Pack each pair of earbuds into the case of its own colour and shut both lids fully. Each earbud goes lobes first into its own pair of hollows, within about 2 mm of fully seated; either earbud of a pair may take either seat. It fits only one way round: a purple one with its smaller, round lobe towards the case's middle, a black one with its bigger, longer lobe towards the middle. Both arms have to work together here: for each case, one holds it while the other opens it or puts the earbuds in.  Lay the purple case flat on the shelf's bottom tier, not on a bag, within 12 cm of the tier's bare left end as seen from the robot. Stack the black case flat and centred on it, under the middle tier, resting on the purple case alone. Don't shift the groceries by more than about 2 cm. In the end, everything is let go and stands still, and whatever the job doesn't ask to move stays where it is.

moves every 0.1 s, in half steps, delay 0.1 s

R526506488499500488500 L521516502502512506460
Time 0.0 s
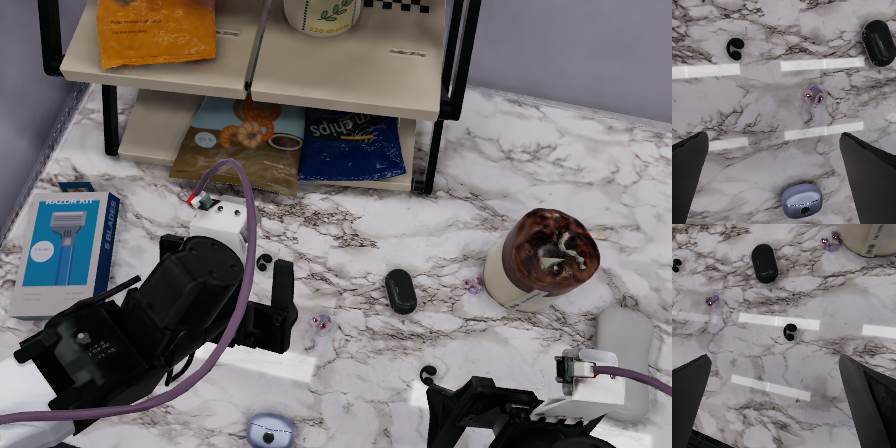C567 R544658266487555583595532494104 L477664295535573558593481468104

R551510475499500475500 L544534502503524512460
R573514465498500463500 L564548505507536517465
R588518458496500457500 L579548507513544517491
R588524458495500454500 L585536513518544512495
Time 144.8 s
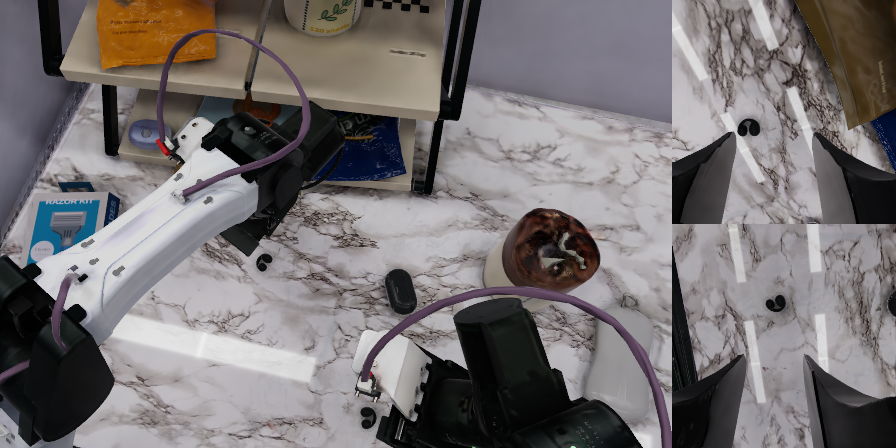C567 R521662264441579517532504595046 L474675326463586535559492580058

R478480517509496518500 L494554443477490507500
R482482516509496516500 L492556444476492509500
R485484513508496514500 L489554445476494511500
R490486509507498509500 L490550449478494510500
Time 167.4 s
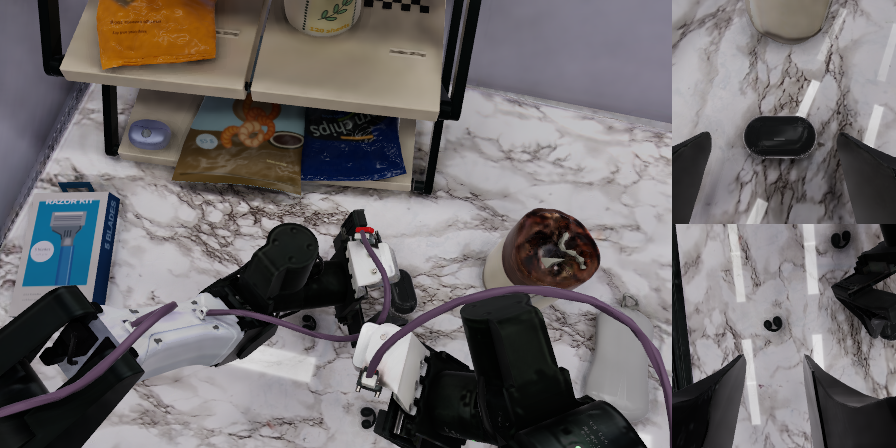C567 R518660266434573519530503595046 L524683305594529518518503402099

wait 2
L508510500
L514522498
L516526498
L516534499
L515530502
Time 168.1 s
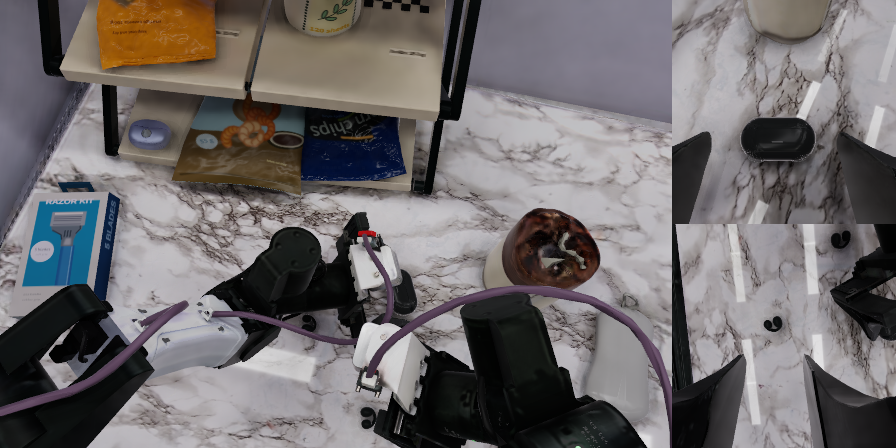C567 R518660266434573519530503595046 L525685304594529518518503402099

L514522506
L515510508
L515508508
L515508508
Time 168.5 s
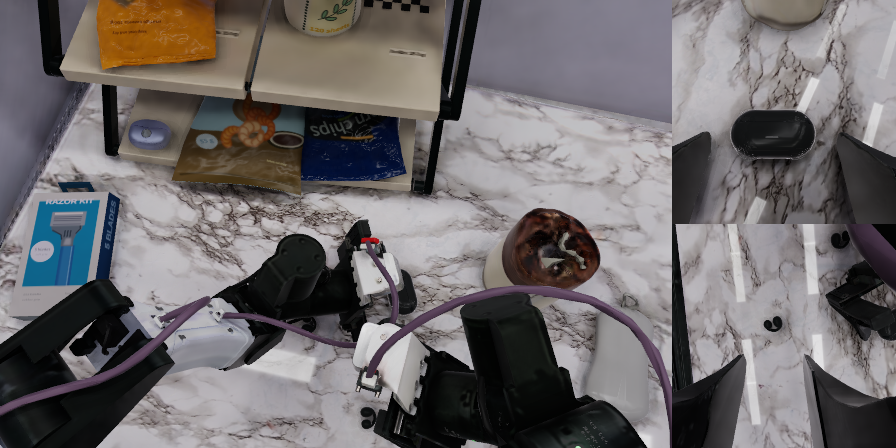C567 R518660266434573519530503595046 L525689304594530518518502402099

L515508510
L515510508
L515508508
L515500508
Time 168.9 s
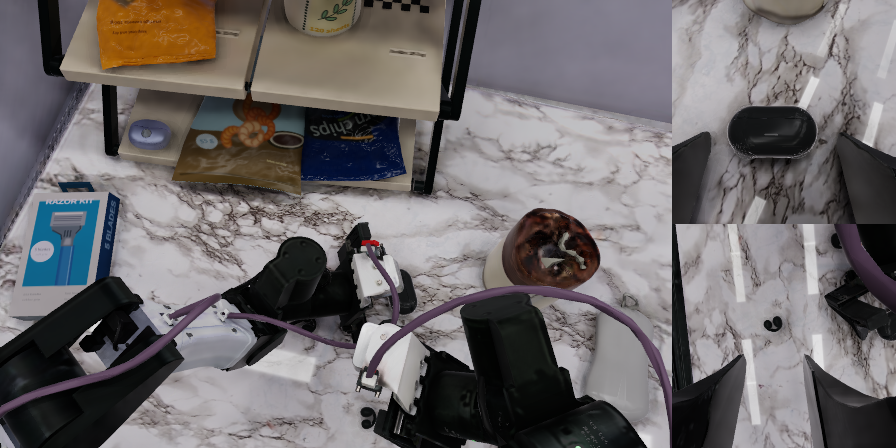C567 R518660266434573519530503595046 L526691304594530518518502402099

L515498508
L513500509
L512500507
L512500507
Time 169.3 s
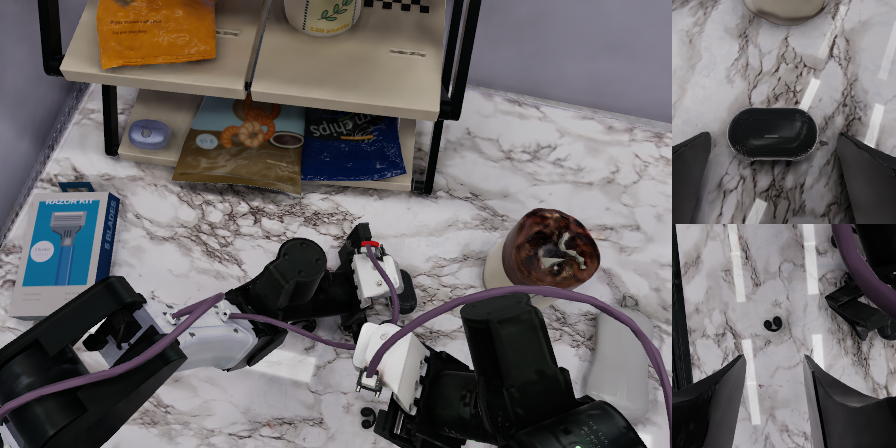C567 R518660266434573519530503595046 L526691304594529518518503402099

L510498506
L505500503
L502500501
hold
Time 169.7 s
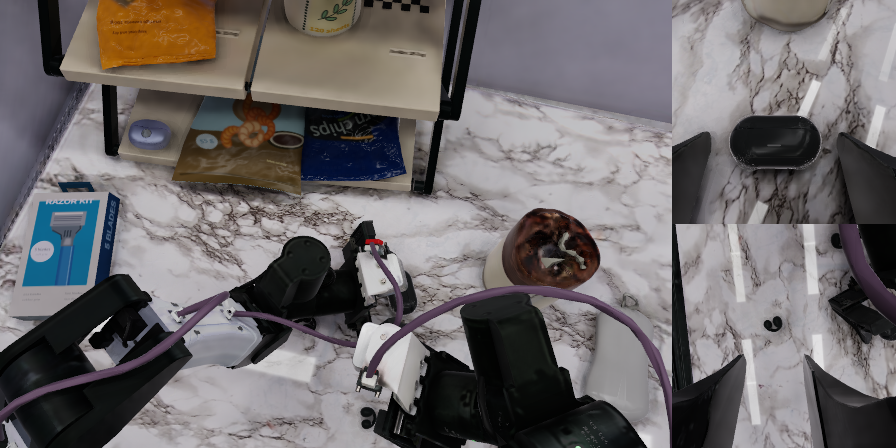C567 R518660266434573519530503595046 L527691305594529518518503402099

hold
L500500500500502500460
L500500500500502500460
L500500500500502500460
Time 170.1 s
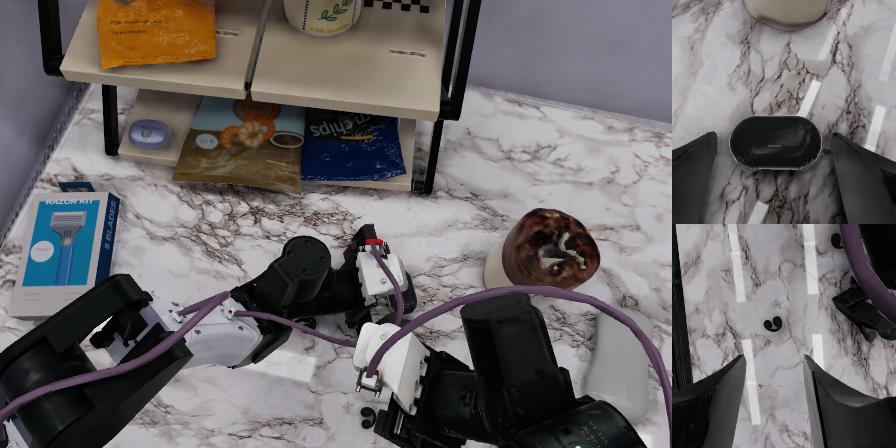C567 R518660266434573519530503595046 L528691305594529518518503402069

L499500498500502500460
L499500498500502500460
L499500498500502500460
hold
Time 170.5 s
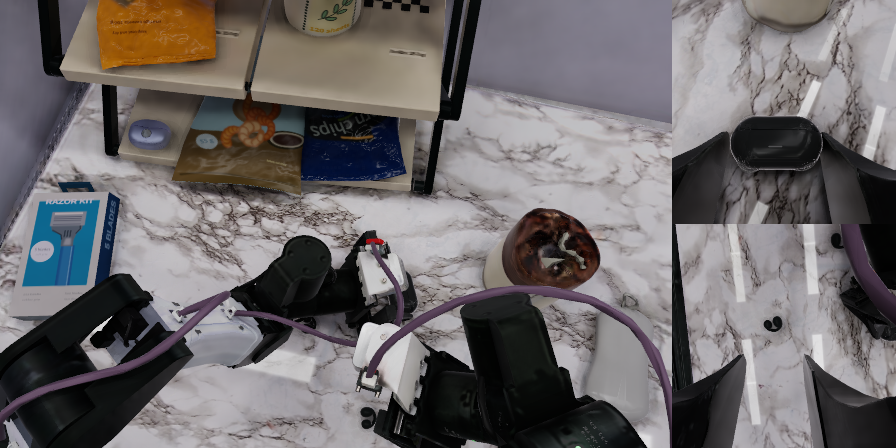C567 R518660266434573519530503595046 L528691305594529518518503402069

hold
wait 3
L498482501
L498466501
L491440496499500498490
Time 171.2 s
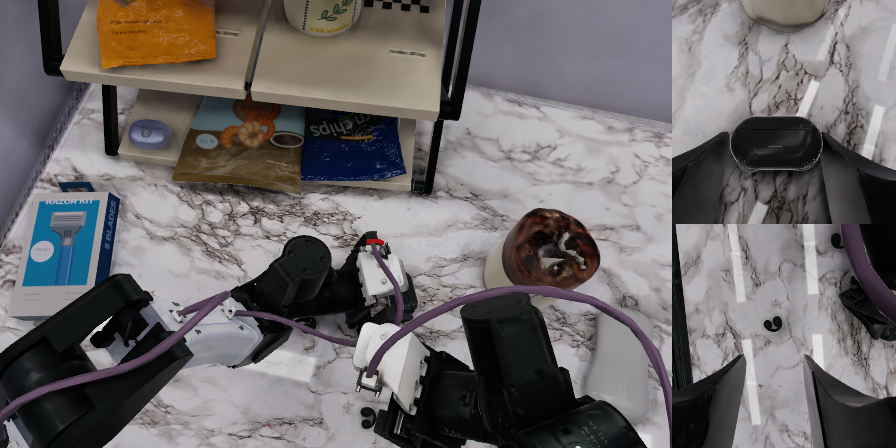C567 R518660266434573519530503595046 L528691305594529517517503401069

L485416492501502496490
L467400480502504487490
L449400469505506482490
L430420460503508480490
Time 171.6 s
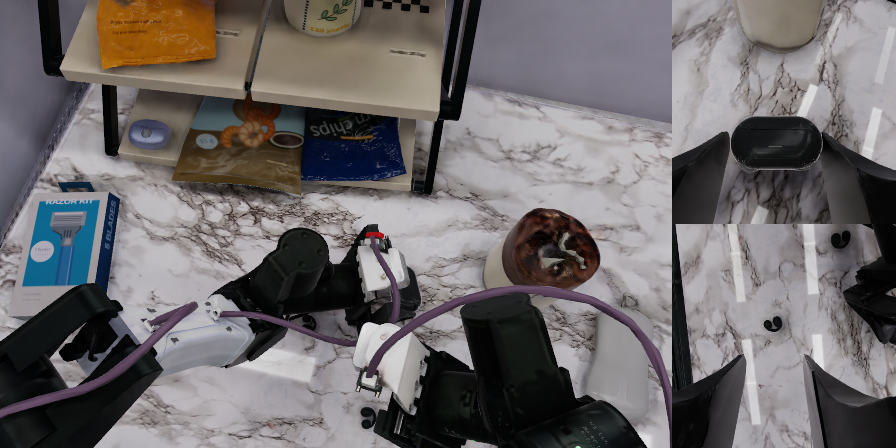C567 R518660266434573519530503595046 L527682303595526515515503401069

L442446473502506485490
L446440472503506480490
L445432468504508478490
L432424457505510474490
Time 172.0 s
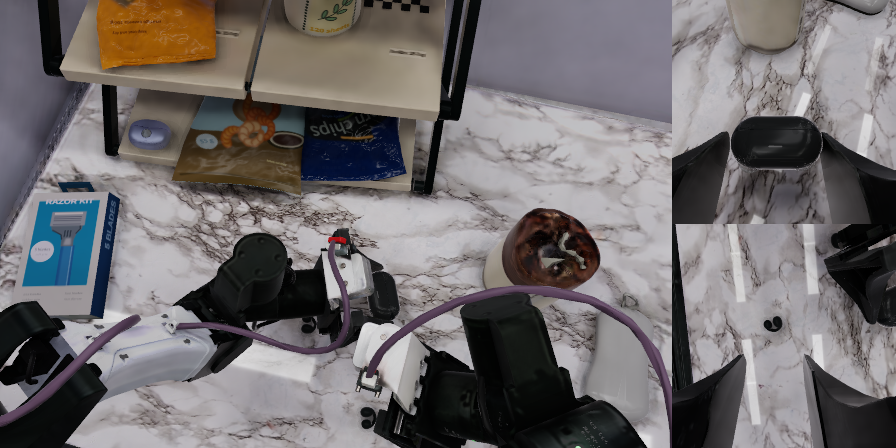C567 R518660266434573519530503595046 L518676298597521512512501401069

L446430470506508477490
R476460496501494502495 L442416456508510471490
R450420493502486506495 L434408438507512467490
R429384493502480508490 L422400410506514463490
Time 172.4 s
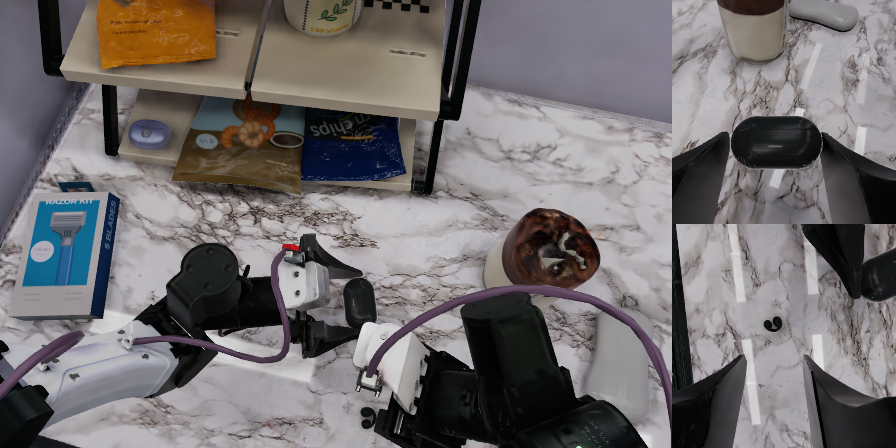C567 R517658267434573519530502595043 L510667293599511508508501400069

R417372484498478509490 L428384400507516459490
R421386472490478507490 L442378392508516456490
R425396463483478507490 L447384386505516459490
R429410462481478505490 L450392383501514460490
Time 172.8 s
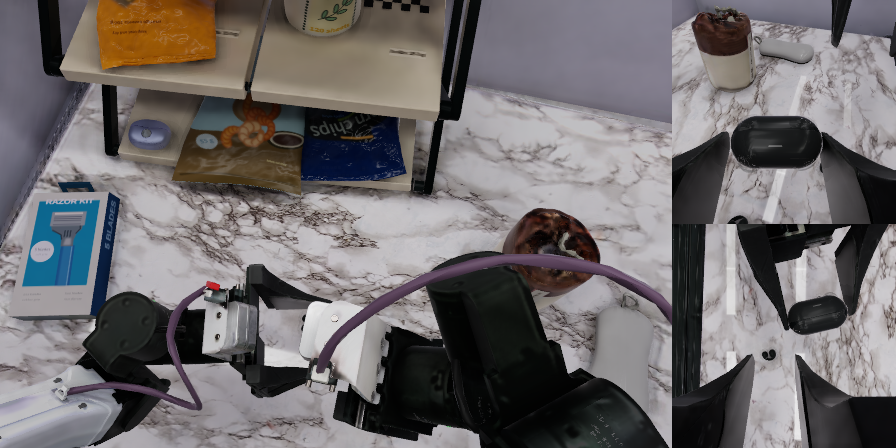C567 R504635269428567517519495598031 L500652279600493501501503400069

R430416460482478503490 L453396380497516461490
R449458460482484501490 L467430414496510472490
R469496463481490499490 L481466455494504485490
R486526466480496497491 L491498492491496496490
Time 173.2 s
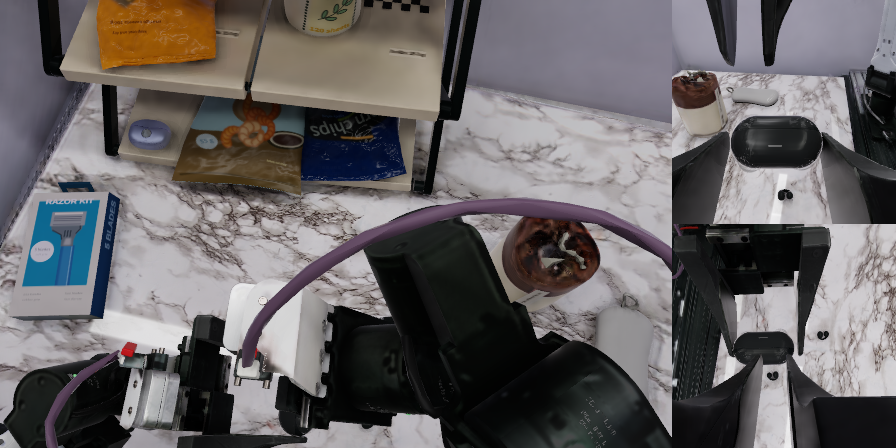C567 R493621268424565509509496600017 L494636262596475490492508401069

R487530477484498496493 L497514503488494501490
R484532480487496498495 L497514503488494501490
R481528483489496499495 L497514505490494501490
R484524488492496500500 L497512505492494500490
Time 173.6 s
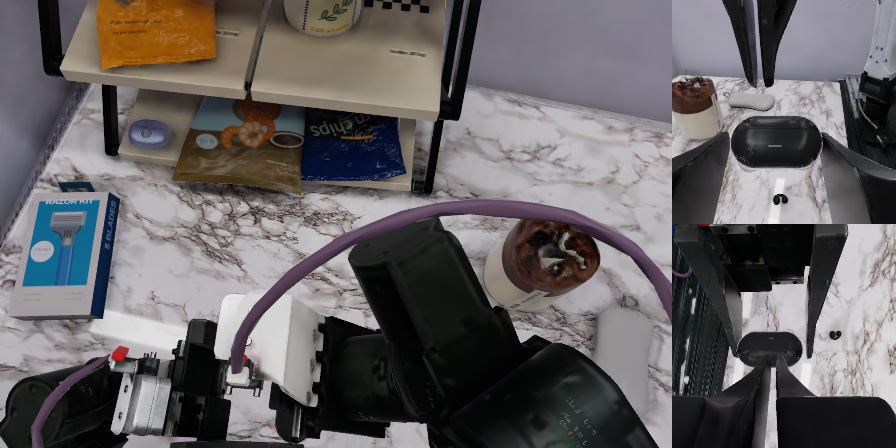C567 R492624266425566506508501600003 L494636261596474490491506401069

R485516492494498502500 L497506505496494499490
R486510496
R488508495 L498496501
R488508493 L500494500
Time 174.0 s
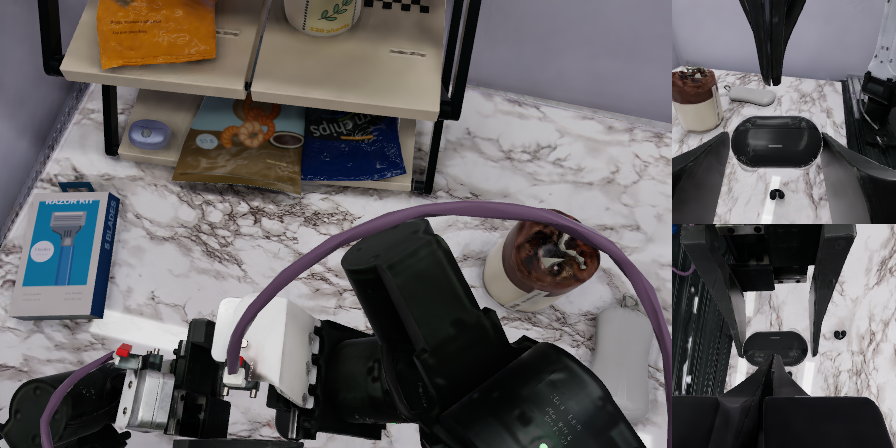C567 R491625265425567505508502600000 L493638262596474493494502400069

R488508493 L499496498
R490506493 L499496498
R493502496
hold
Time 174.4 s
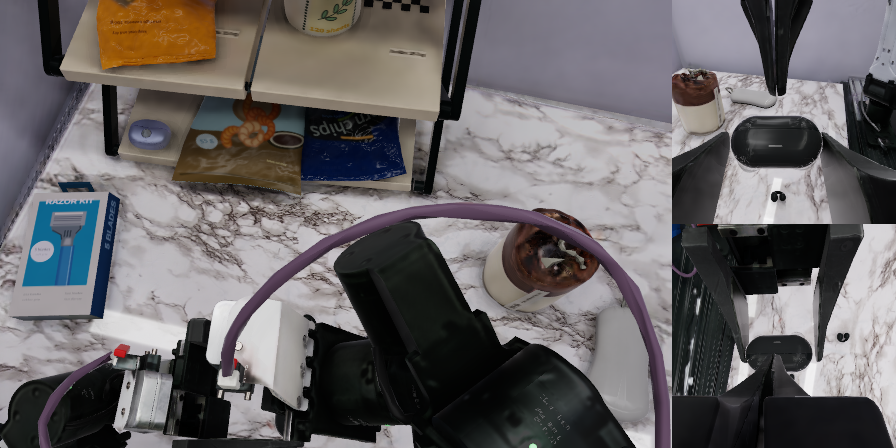C567 R490626264425566503507503600000 L493637262596474494494503400069

hold
hold
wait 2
R498514501
R494524500499498498500
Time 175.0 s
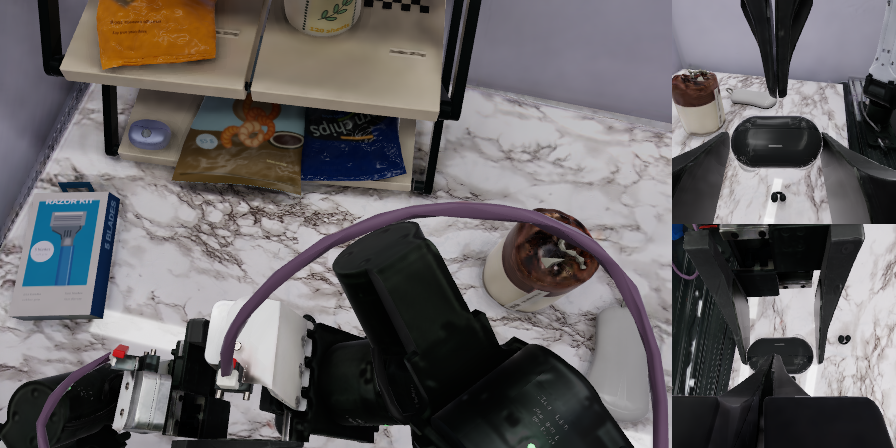C567 R490626264425566503507504600000 L493637262596473494494503400069

R494530500
R492524500503498497500
R495512504
R499506504506500500500
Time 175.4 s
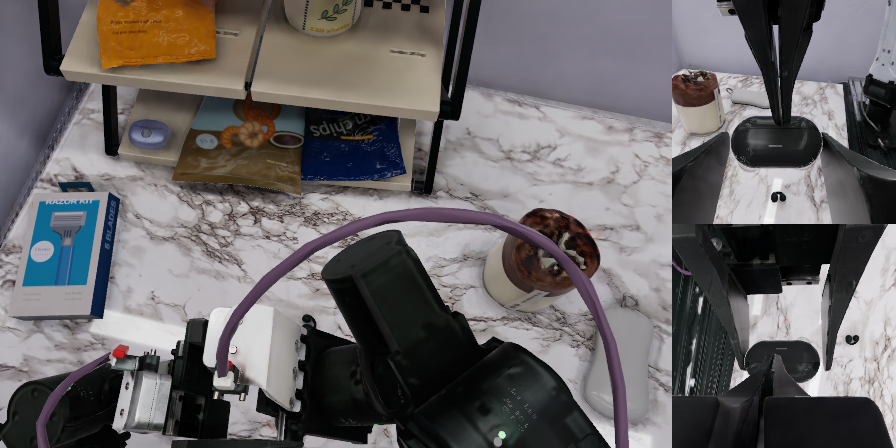C567 R489632264426567500506506600000 L493637262596473494494503400069

R506506507506500500500
R512508505506502500500
R516504504506502500500
R521502500506502498500
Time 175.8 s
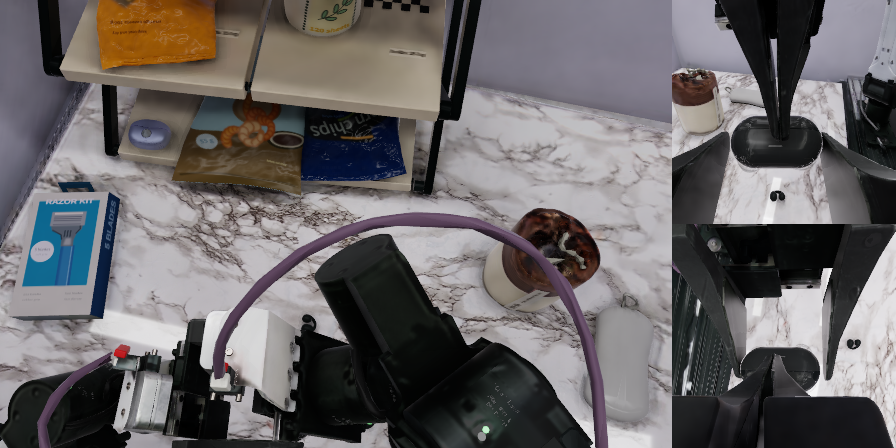C567 R487634264425566500505506600000 L493638262596474493494503400069

R525502499505502496500 L498496501
R525502499505502496500 L499496502
R525502499 L499496502
R525500499503502495500 L499496502
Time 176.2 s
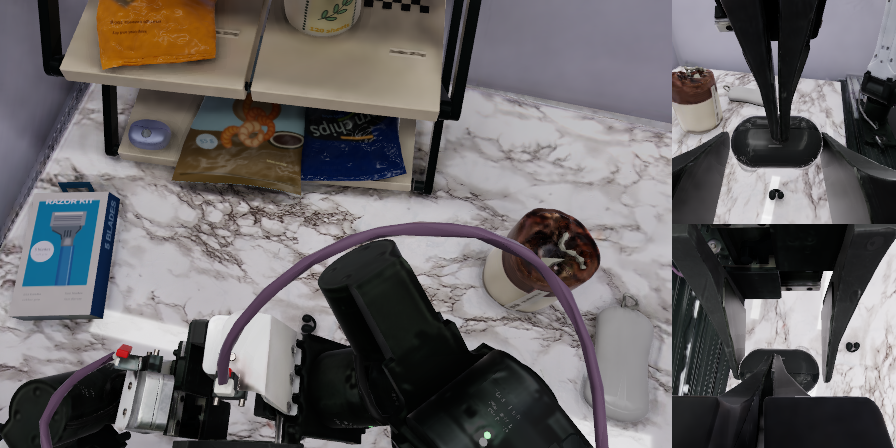C567 R487634264424565500504505600000 L493638262596475493493502400069

R525500499502502493500 L499496502
R525500499502502493500 L501496502
R523502500502504493500 L500496500
R522502498500504494500 L500496500
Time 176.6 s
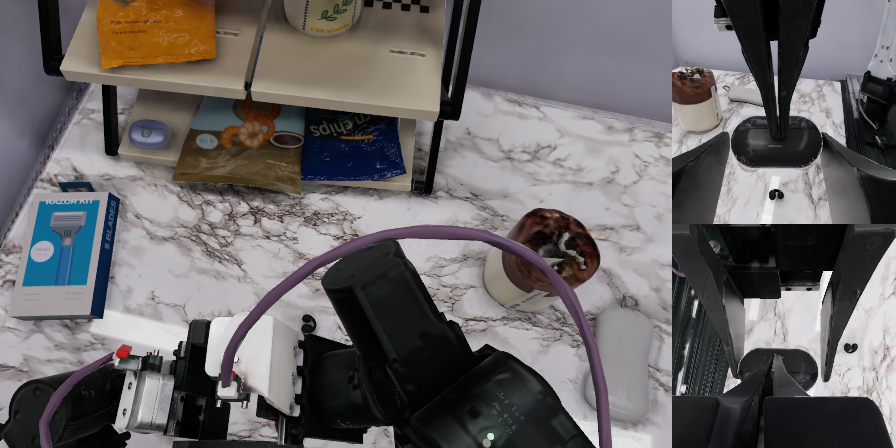C567 R488634264424565500504504600000 L493638262596474493493503400069

R518504497498504494500 L499496502
R513508496498502494500
R508512498496502495500
R503512497496502495500
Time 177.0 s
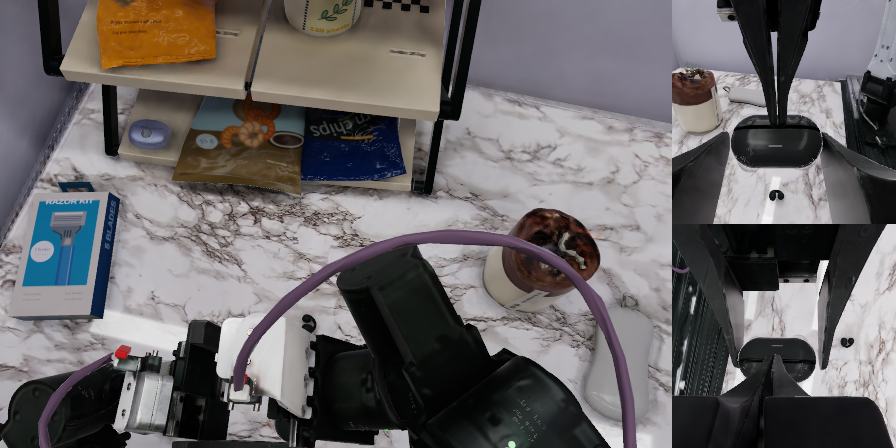C567 R490633264424565502505502600000 L493638262596474493493503400069

R501510498
R499510498 L501496502
R499508498 L501494502
R498508499 L501494502
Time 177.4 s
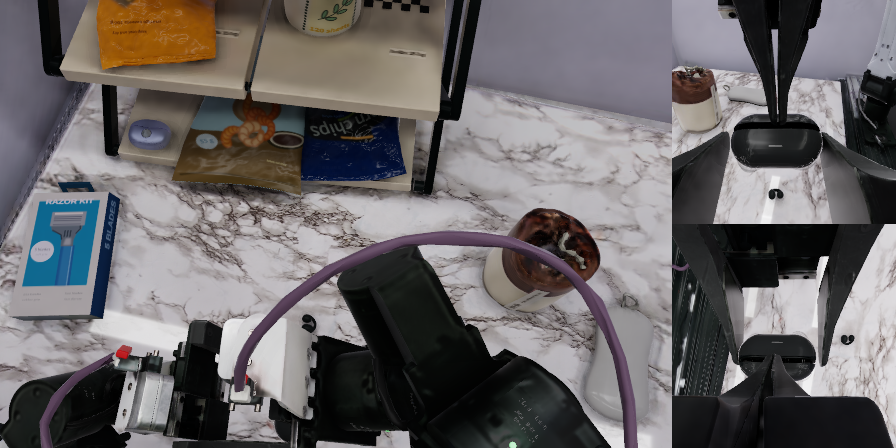C567 R490633264425566502505502600000 L493638262596475493493502400069

R498508499 L501494502
R498506499 L501494502
R498506499 L500494500
R498506499 L501494502
R498506499 L501494502
R500506500 L501494502
R500506500 L501494502
R504504501 L501494502
R506502500 L501494502
R510500499 L501494502
R512498499 L501494502
R516496499 L501494502
R520494498 L501494502
R524488497 L501494502
R524484497 L501494502
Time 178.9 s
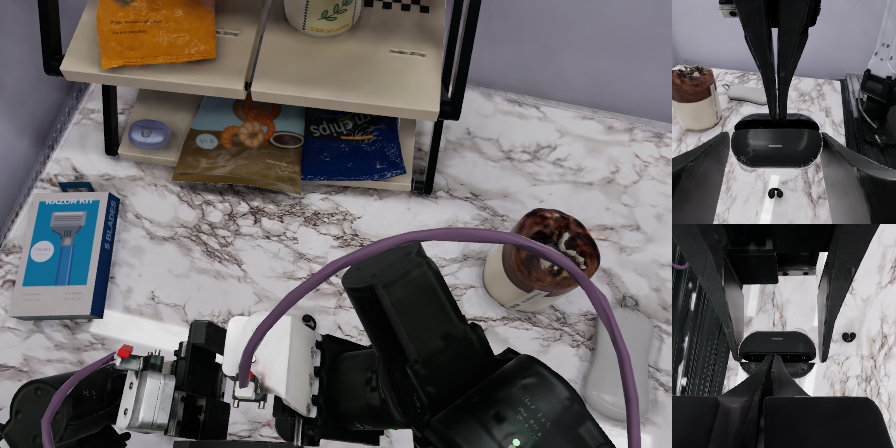C567 R492634264425566502506504600000 L493639262597475493493502400069

R522474498 L498492501
R518462499505496503500 L498492501
R523464502509492510500 L485498527500490500490
R535474507512492513500 L472504554497480503490
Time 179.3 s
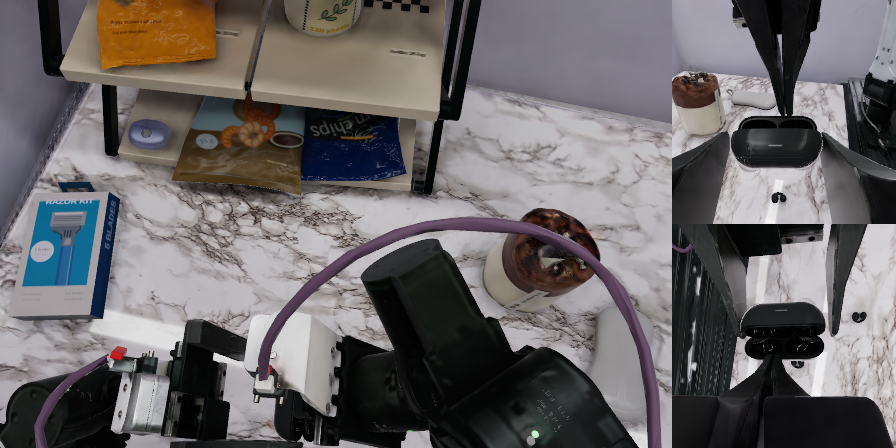C567 R498635262430571499509509599000 L493635262595471494496506400069

R541484511515492517500 L464518571492476509490
R525504507518488520540 L462534577487474514490
R507512504522486525540 L464544577483476515490
R491518507525484530540 L465548574482476516490
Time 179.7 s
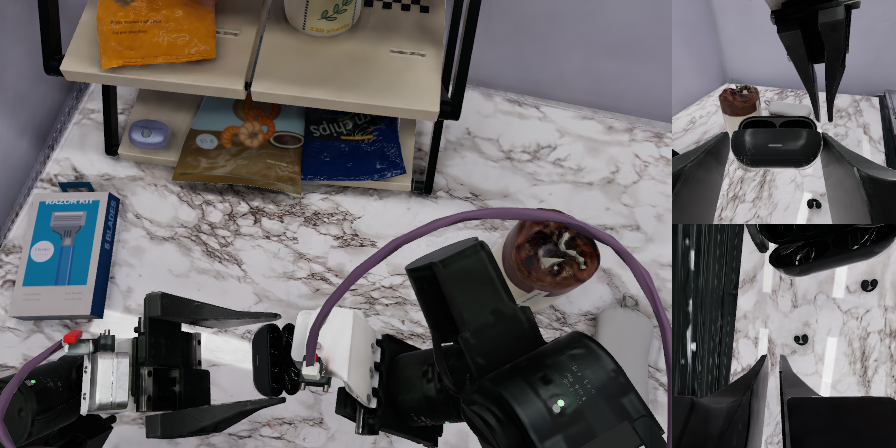C567 R508645261433574496511515598038 L486631274594467510514510401069

R483520521530486533520 L479548550482486516490
R479520535535486534516 L495550526480496516490
R477518542537488535507 L505552509480504516490
R475518544537488535500 L505554505478506517490
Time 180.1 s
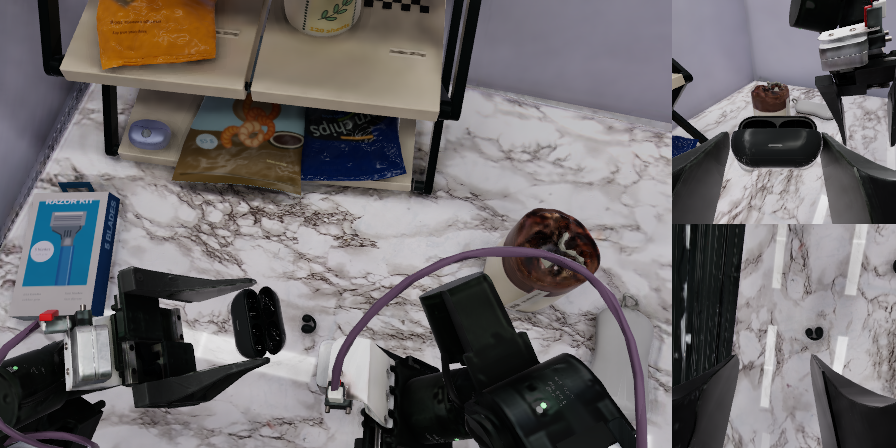C567 R511657258433574493509519598057 L482630280592466517522511403069

R474518547537488535500 L505556505478506517490
R474516549537488535500 L505556505478506517490
R473520551537488535500 L507554502478506517490
R475526551536488533500 L506548498481506514490
